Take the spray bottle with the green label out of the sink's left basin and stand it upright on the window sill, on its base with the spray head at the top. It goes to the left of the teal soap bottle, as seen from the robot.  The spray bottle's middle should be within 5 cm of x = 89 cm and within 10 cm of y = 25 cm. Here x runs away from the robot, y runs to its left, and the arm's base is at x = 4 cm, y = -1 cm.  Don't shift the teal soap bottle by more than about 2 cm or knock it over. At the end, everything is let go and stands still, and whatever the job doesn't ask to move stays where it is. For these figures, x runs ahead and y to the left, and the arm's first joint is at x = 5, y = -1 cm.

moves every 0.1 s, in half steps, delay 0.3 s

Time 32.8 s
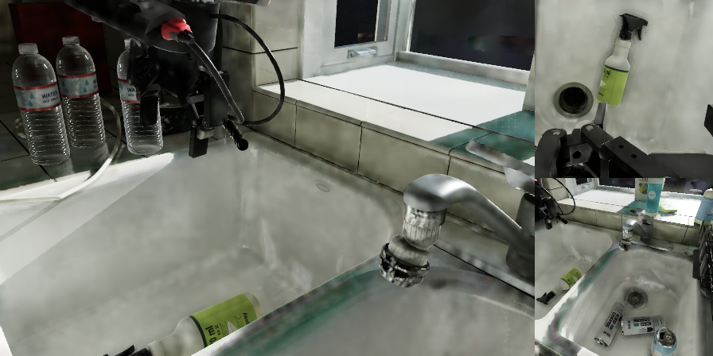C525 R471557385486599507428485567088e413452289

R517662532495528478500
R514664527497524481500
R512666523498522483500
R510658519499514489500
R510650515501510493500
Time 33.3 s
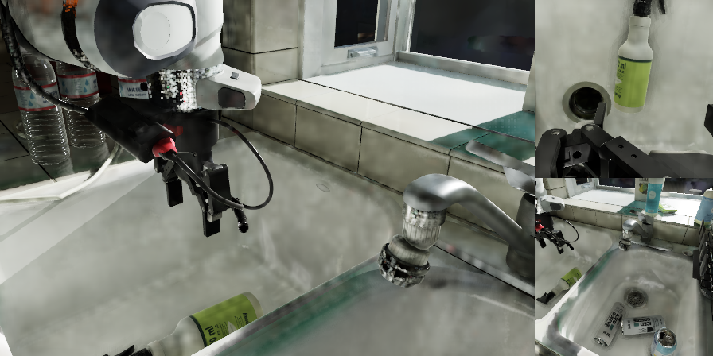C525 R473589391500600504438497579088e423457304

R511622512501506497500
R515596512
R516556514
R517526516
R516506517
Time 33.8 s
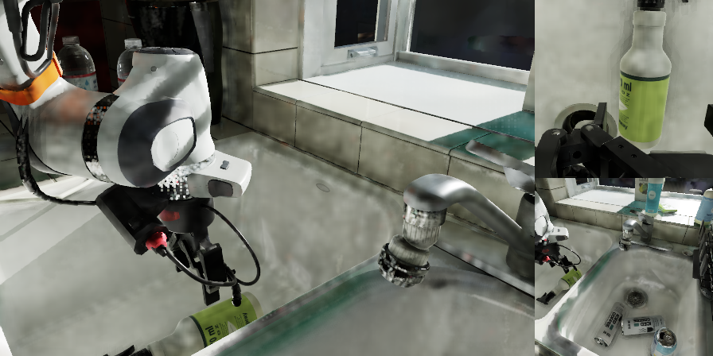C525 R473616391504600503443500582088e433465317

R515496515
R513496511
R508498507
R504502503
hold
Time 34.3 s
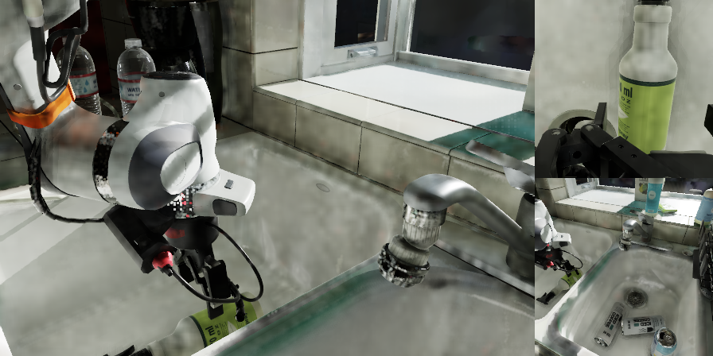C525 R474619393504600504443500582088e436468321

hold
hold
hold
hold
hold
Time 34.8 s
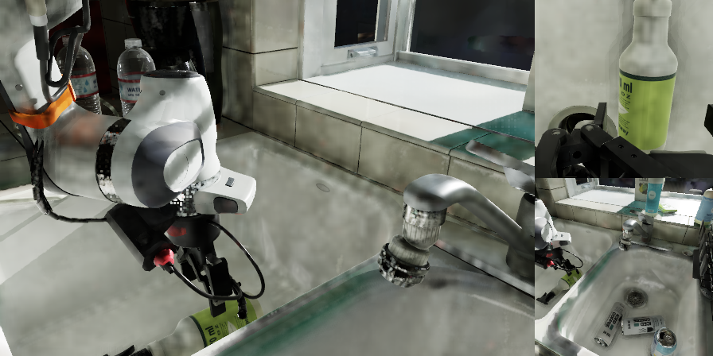C525 R475619393505600503444500583088e436469322

hold
R501514502
R503532501
R504556503
R505578504
R506588506
R506590508
R507574510
R507560510
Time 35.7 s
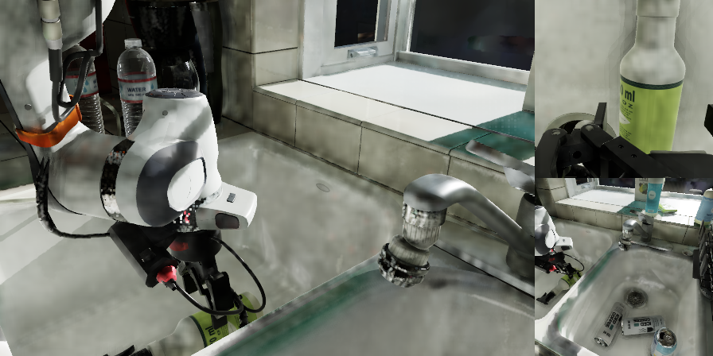C525 R475628393505600504443500582088e439474326

R506534508
R506516506
R503502505
R502496504
R502496504
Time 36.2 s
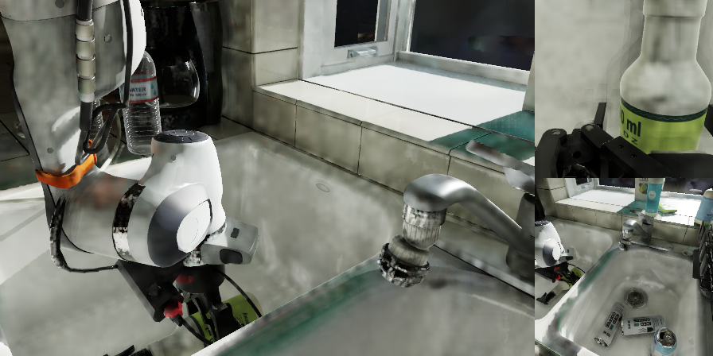C525 R476639394505600503443500582088e442481333

hold
R500496500500500500460
R499498498500500500460
R499498498500500500460
R499498498500500500460
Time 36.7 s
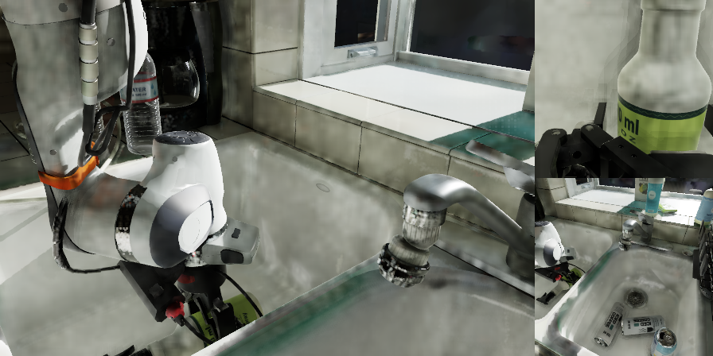C525 R476639394505600504443500582085e442482333

R499498498500500500460
R499498498500500500460
R499498498500500500460
hold
hold
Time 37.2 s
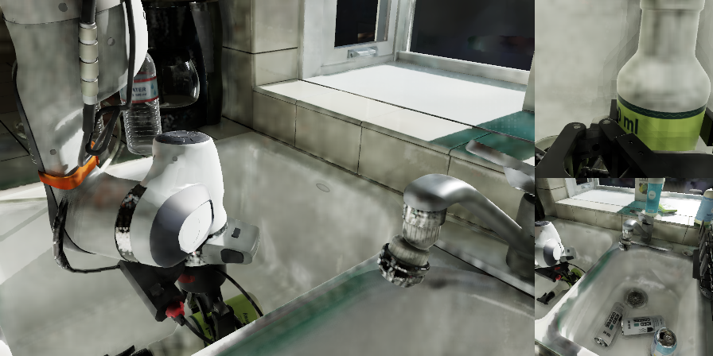C525 R476639394505600504443500582067e442481333

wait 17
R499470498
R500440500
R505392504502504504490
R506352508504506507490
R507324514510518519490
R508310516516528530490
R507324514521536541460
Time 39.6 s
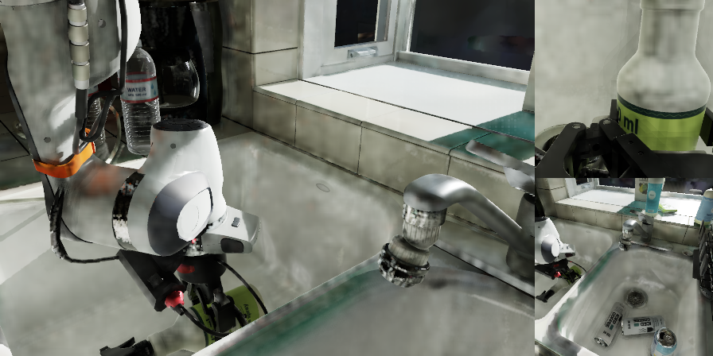C525 R477630395506600505445499583067e440476327

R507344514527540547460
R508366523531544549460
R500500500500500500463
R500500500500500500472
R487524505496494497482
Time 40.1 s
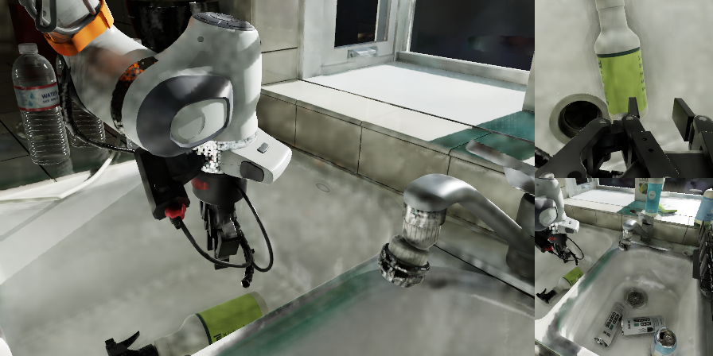C525 R480597398488597519472478594027e435463311

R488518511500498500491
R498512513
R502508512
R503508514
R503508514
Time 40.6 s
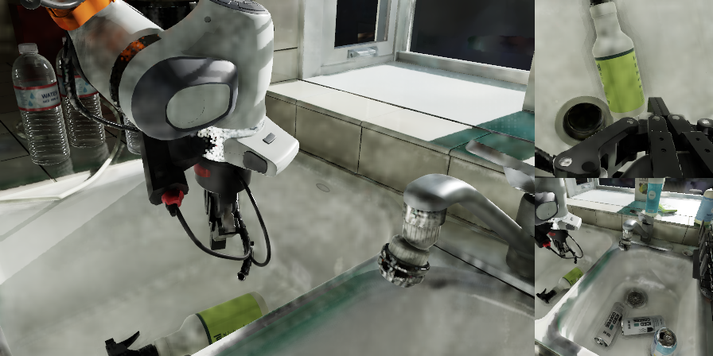C525 R480596397488598519472479594000e434461308

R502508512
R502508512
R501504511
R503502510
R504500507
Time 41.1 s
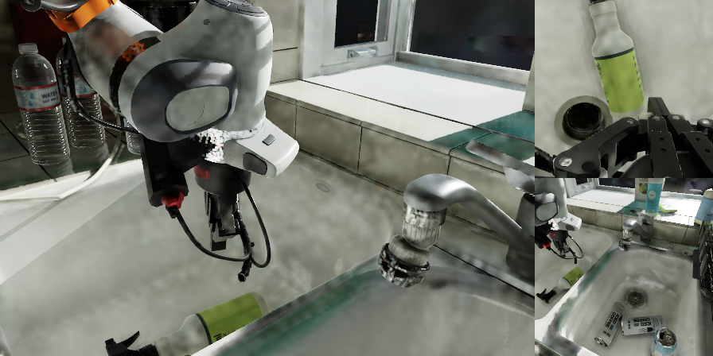C525 R480597397489598519472478594000e434461309

R502498504
hold
hold
hold
hold
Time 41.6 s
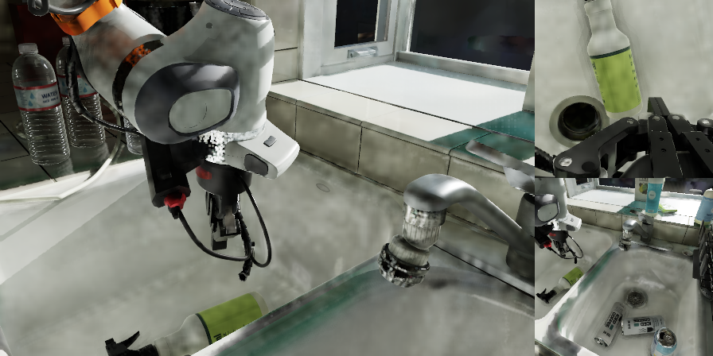C525 R480597399488597520472478593000e435462309

R492516493496496497540
R483532489494490492540
R479558486486478482540
R476576488482470475540
R477588490481466472540
R480592492480466470540
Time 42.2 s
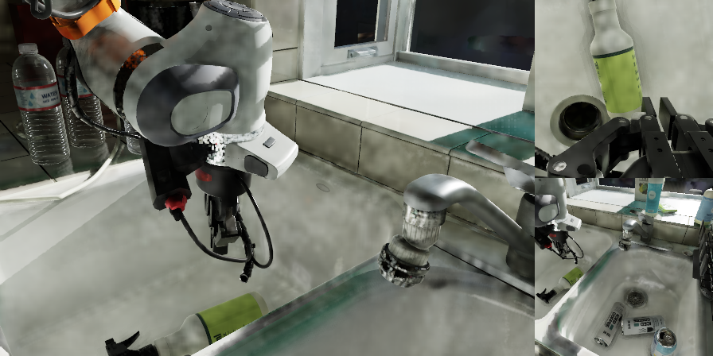C525 R480600398491598516467482592020e436463311

R490584494486478478540
R495574496493488488540
R504546498499494494532
R511524499500498496523
R512506501500500496514
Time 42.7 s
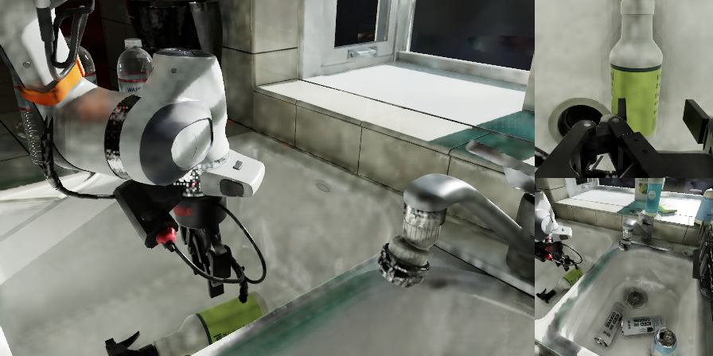C525 R475616397503600504449498586064e437468319

R510498502500500496505
R506496503
R504498503
R503498501
hold
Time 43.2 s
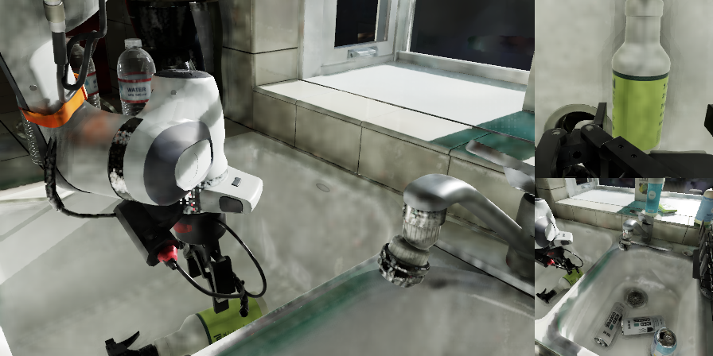C525 R476619396504600504448498585088e438470322

hold
hold
hold
hold
hold
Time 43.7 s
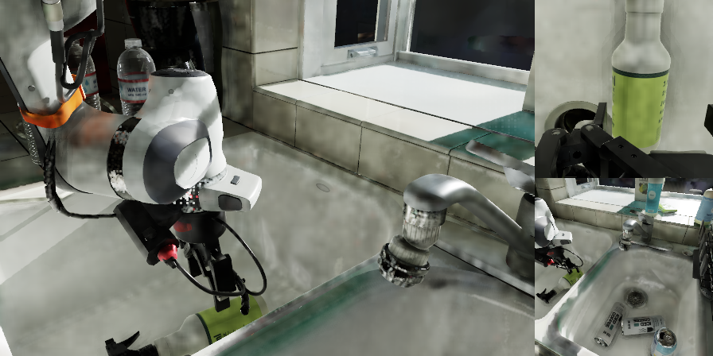C525 R477619396505600504448499585088e438470323

hold
R499512498
R500524500
R501546502
R501564502
R503580505
R505588509
R507584512
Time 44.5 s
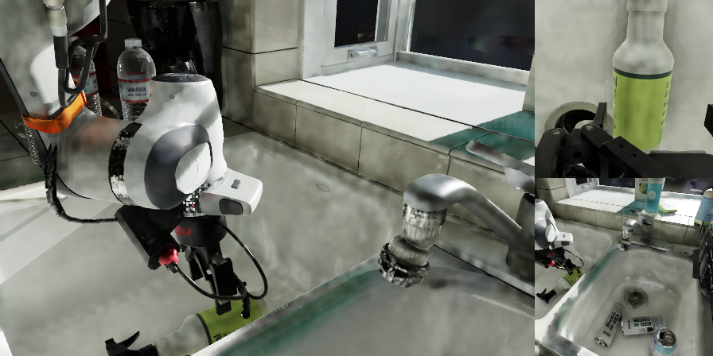C525 R477622396505600504448499585088e439472325

R509580513
R509566513
R509552513
R508534511
R506520511
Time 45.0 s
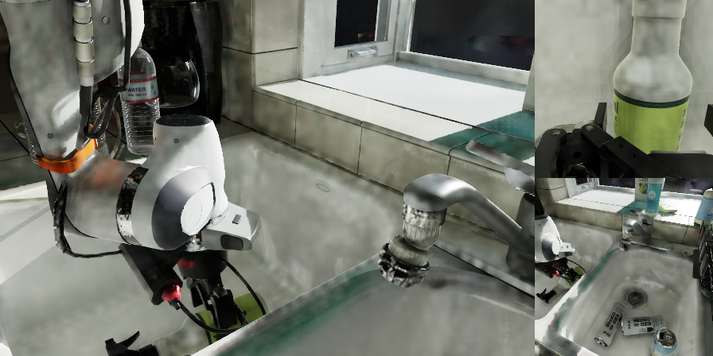C525 R477636396505600504448499585088e442480331

R505512509
R504508507
R503506505500500500460
R503508505500500500460
R502508504500500500460
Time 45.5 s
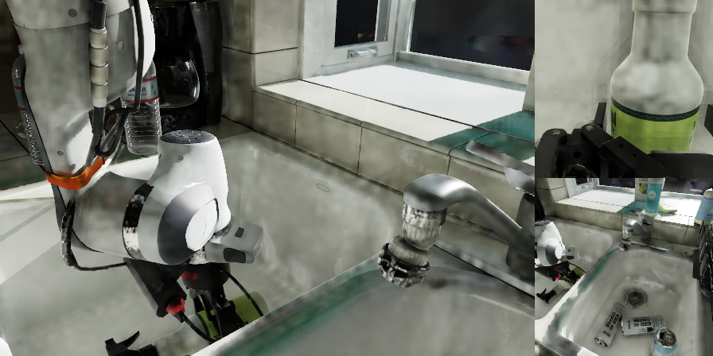C525 R477639397505600504448499585088e444483333

R502506504500498500460
R499506503500498500460
R499506503500500500460
R499506503500500500460
R499506503
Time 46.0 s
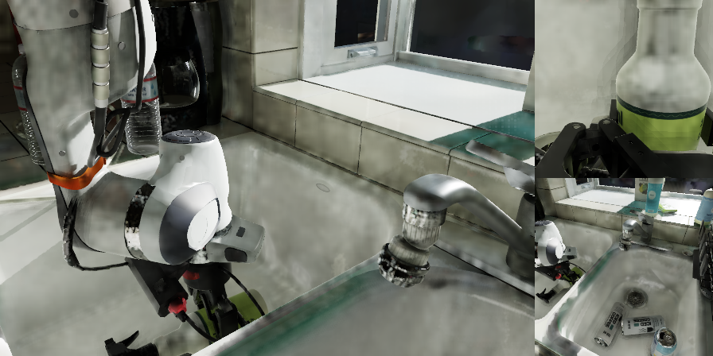C525 R478639397505600504448499585067e444483333

R499506503
R499506503
R499506503
R499506503
R499506503
R499506503
R499506503
R499506503
R499506503
R499506503
R499506503
R499478503
R499450503
R501400506502502504490
R504352507504506507490
R505312509510518519490
R507290505516528530490
R509298500522536538490
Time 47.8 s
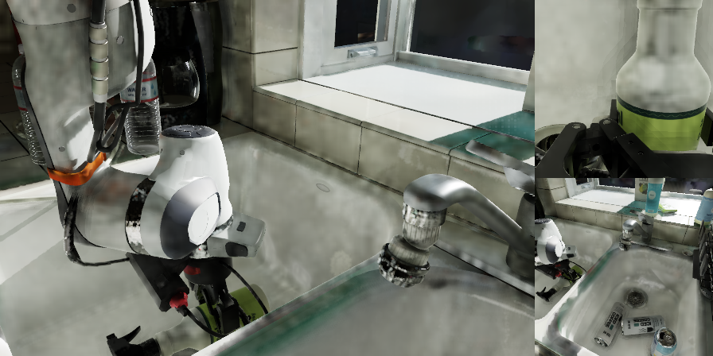C525 R479634399506600505449498586067e443480330

R509314495526540545490
R504336500530542548490
R502350508532542548490
R501356520532542548490
R504356529535544549490
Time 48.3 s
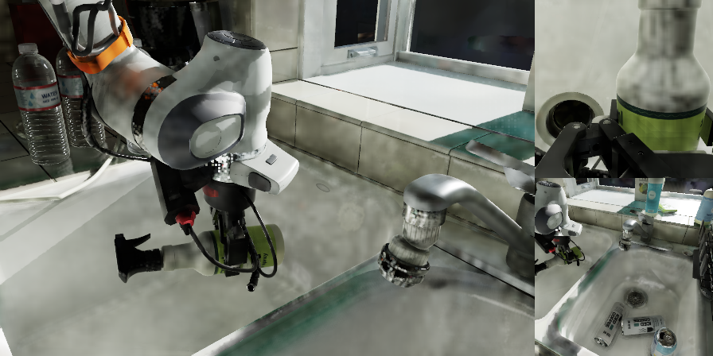C525 R483602404487597521478477595067e441467315

R506354537537544548490
R509352543537544548490
R514354547539544547490
R515354551539546547490
R519356553537548548490
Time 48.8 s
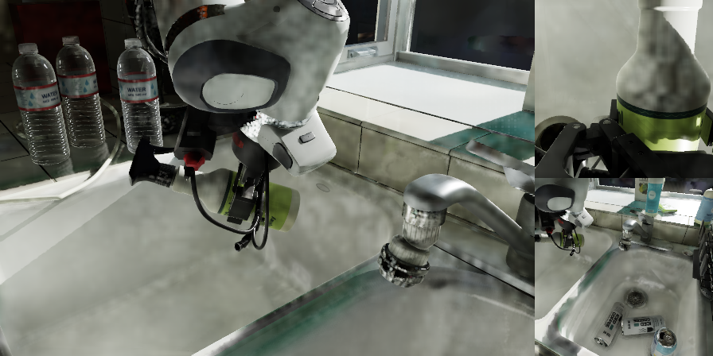C525 R488580410471583547520458588067e439462306

R521358557538548550490
R523358560538548550490
R524360562538548550490
R527364565537548548490
R530366566537548548490
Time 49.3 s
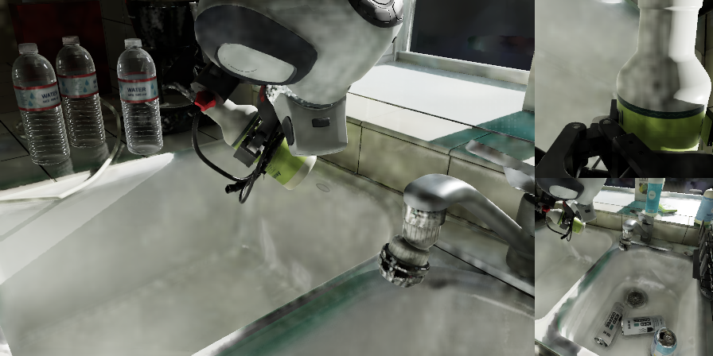C525 R495559420470561573559452565067e438461303

R534370568536548547490
R541374569535550545490
R546382571535550545490
R548388574534550543490
R554396580534548543490
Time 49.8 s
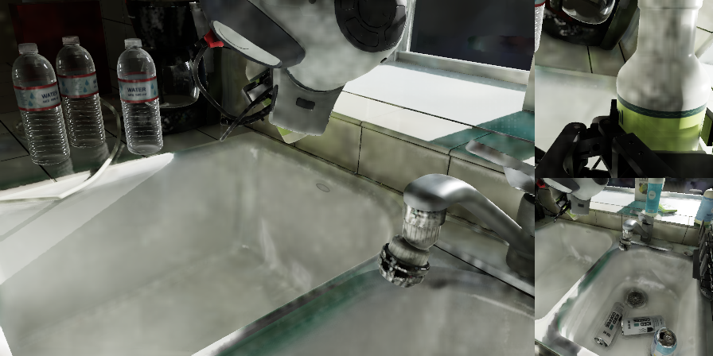C525 R503541433482537591588465532067e438461303

R557404587533546541490
R564412595529540537490
R569418601527536533490
R576430609522528525490
R582442613519522519490
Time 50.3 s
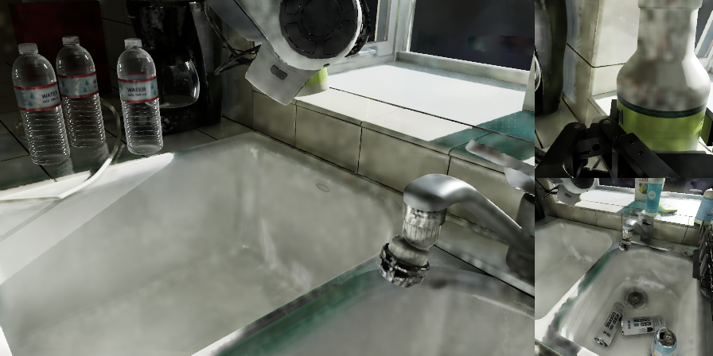C525 R513526446504518598599487498067e441464307

R580474609515514512490
R578502601514510509490
R561526576511506503490
R545538555507504501490
R529526534506502499490
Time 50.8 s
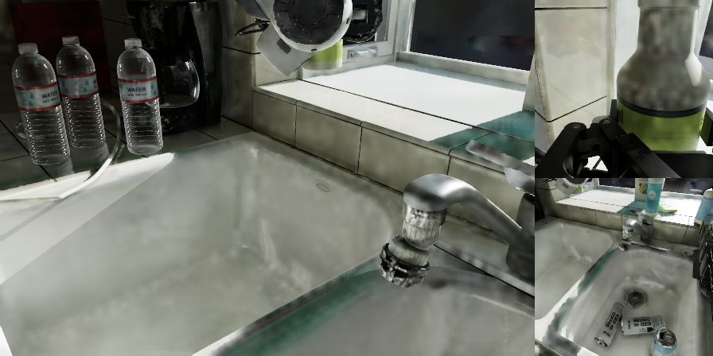C525 R524523463515512598599500485067e449473316

R518508522506502494490
R510488515508502494490
R506476511507500492490
R502476508508500494490
R499482507508500494490
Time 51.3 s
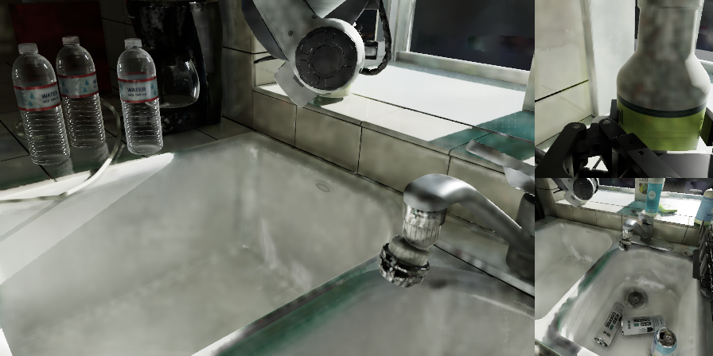C525 R530536469515512598599503484067e456484323

R499488507506500494490
R499494507506502494490
R498500505506502494490
R498506505506502494490
R498512505504500495490
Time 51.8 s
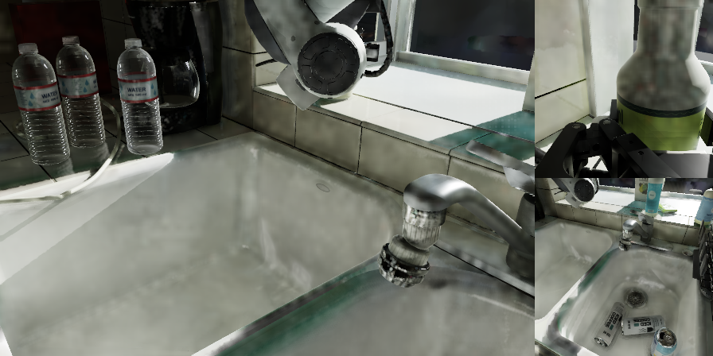C525 R530536470515511598599503484067e456485324

R497518504
R497518504
R497518504
R497518504
R496518502
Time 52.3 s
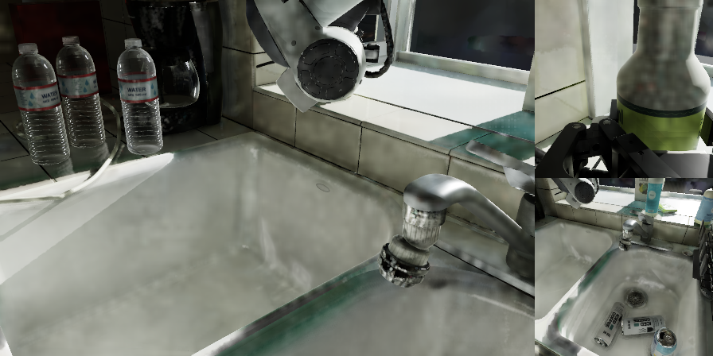C525 R530536470515509598599502484067e457486324

R496518502
R496518502
R496518502
R495518503
R496514502500502496521
R496510502500502496521
R495508498500502496521
R494502497503502496515
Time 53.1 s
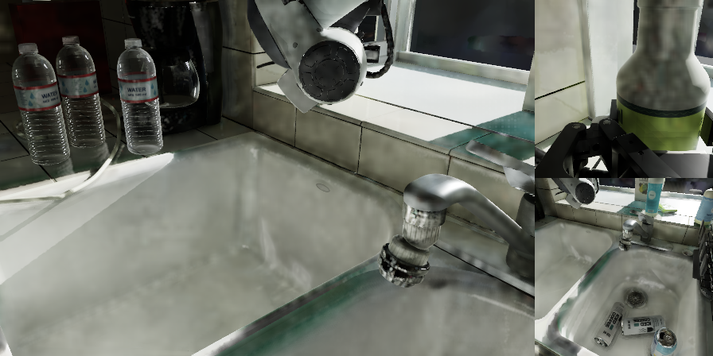C525 R530536470515509598599502484067e457486324

R490482469503502496506
R488468443504502495500
R481456399504500495500
R473446363504500495500
R465440344503500494500
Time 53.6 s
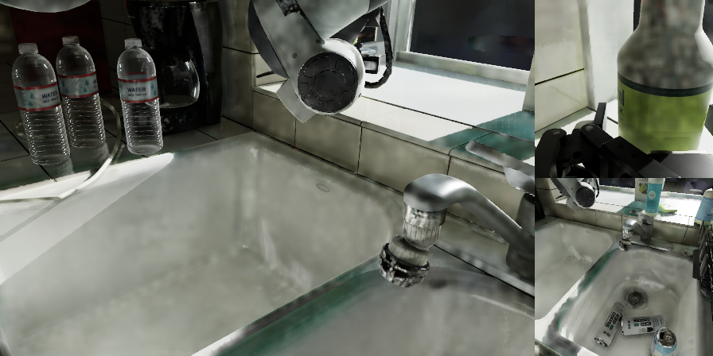C525 R530541469516511598599503484088e457485322

R456440340503500494500
R449446369502500495500
R448454396
R451464433
R458470459
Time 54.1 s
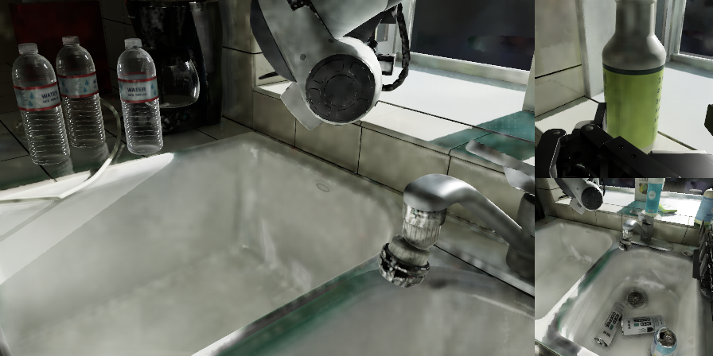C525 R531536448516510598599502484088e453474312

R468474474
R476476481
R482476483506500499500
R487478484
R489484488
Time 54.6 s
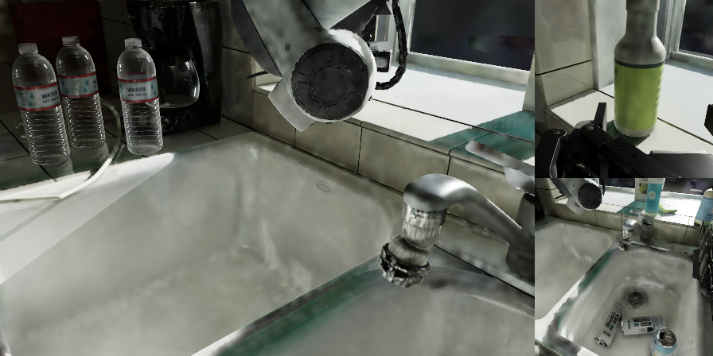C525 R527534441516511598599501484088e447467306

R493492495
R496498500
hold
R502504504
R506504503
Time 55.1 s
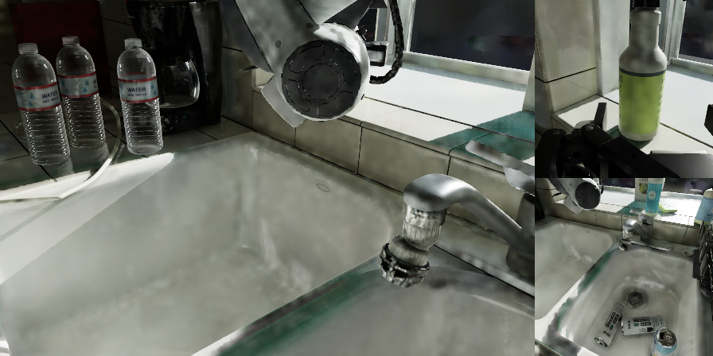C525 R525531439516509598599501484088e445465305

R506502503
R505502504
R505502504
R505502504
R505502504
R505502504
R505502504
R505500504
R505498504
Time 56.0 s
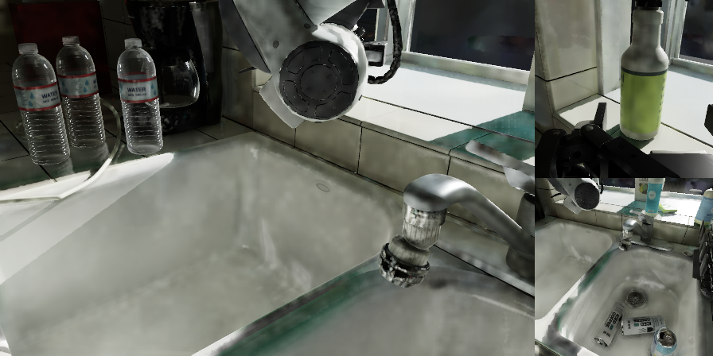C525 R525531439516509598599501484088e445465305

R502498504
hold
hold
hold
hold
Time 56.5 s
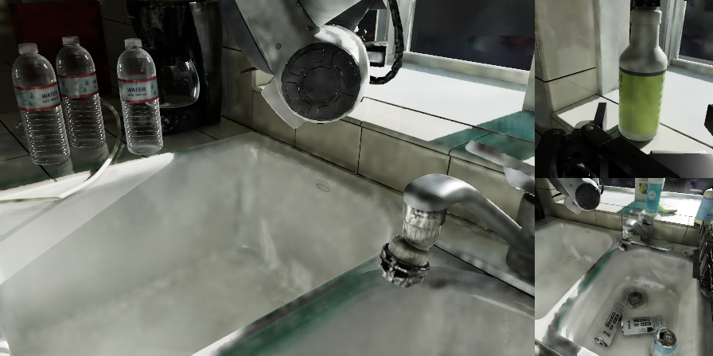C525 R525531439516508598599501484088e445465305

hold
hold
hold
hold
hold
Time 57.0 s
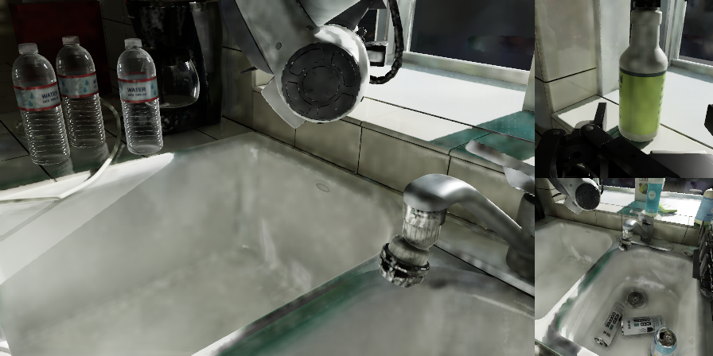C525 R525531439516508598599501484088e445465305

hold
hold
hold
hold
hold
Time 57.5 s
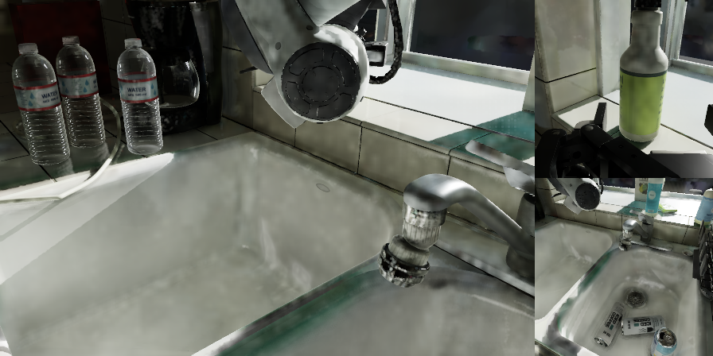C525 R525531439516508598599501484088e445465305

done
